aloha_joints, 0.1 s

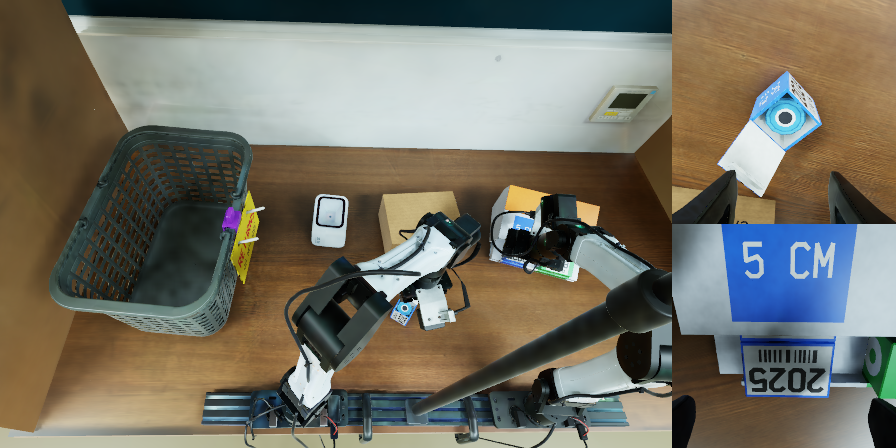R joints -4 89 53 -32 5 13, 344 -285 96, 39 -11 -92, -27 -96 0, 89. L joints -50 101 81 -70 0 116, 215 10 135, 0 0 -100, -27 96 1, 47. Camera -119 211 940, 54 -3 -84, 0 -100 4
[-0.865, 1.764, 1.422, -1.230, -0.007, 2.029, 0.47, -0.067, 1.550, 0.925, -0.551, 0.087, 0.232, 0.89]

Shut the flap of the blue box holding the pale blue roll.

[-0.863, 1.737, 1.420, -1.233, 0.004, 2.022, 0.48, -0.067, 1.550, 0.925, -0.551, 0.087, 0.232, 0.89]
